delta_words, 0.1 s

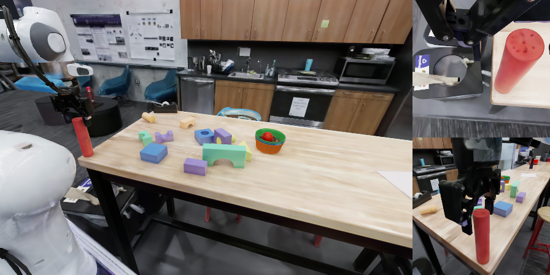R -461 285 606, -2 100 -1, 97 2 -25, 79. Camera 418, 1 48 87, 100 -1 0

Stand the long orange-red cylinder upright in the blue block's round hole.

R right 5 down 8 near 2 tipaway 1 tipright 1 close 41
